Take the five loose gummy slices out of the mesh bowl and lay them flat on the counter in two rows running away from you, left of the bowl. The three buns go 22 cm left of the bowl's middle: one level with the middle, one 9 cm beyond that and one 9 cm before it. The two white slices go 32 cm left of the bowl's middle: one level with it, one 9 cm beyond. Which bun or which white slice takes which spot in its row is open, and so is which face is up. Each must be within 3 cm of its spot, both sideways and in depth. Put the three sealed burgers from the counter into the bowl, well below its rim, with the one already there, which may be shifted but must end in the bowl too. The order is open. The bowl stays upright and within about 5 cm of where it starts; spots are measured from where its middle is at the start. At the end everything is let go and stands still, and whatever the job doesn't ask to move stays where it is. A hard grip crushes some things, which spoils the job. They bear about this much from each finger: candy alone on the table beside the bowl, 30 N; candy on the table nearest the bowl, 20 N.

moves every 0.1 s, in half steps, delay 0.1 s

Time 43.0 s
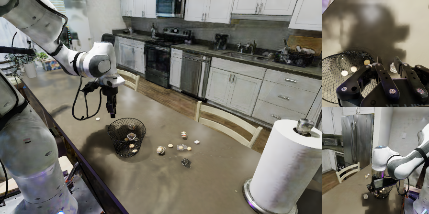C528 R446618444503600499493501600031e403494348

R577490417502500500500
R575504419502500500500
R573514421502502500500
R570522425502502502500
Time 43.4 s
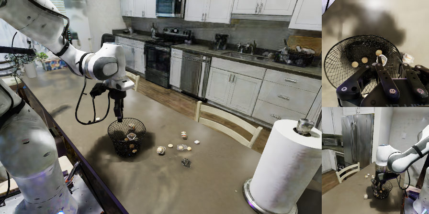C528 R456618433501600499493501600031e402494344

R563540434
R557554447
R548562458
R538558469
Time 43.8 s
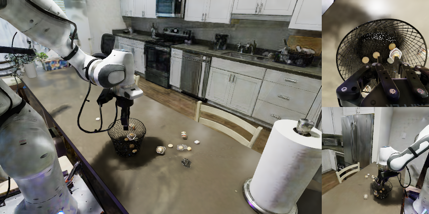C528 R464623424499600498494501600031e404494344

R531552478
R528546486
R524540489
R523534491
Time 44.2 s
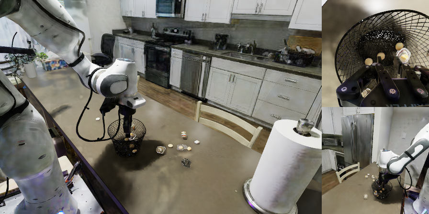C528 R466630421498600499494501600031e408494348

R523530491
R523526491
R521524491
R521524491
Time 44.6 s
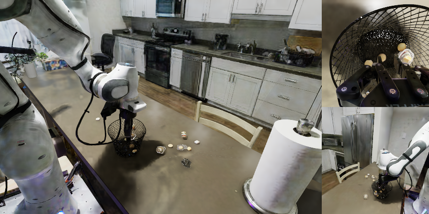C528 R467634421497600499494501600031e411494350

R521522491
R519518490
R519512492
R517506492503498494500
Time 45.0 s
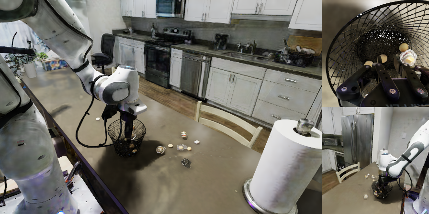C528 R467637421497600499494501600031e413494352

R517504492503498494500
R519502492503500494500
R517502492503500494500
R515504492
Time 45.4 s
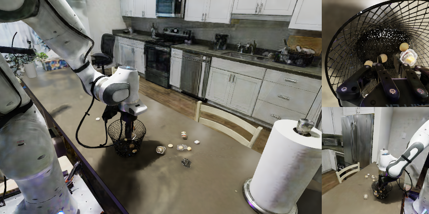C528 R468637420498600500494500600031e414494352

R509502493
R504502497
hold
hold
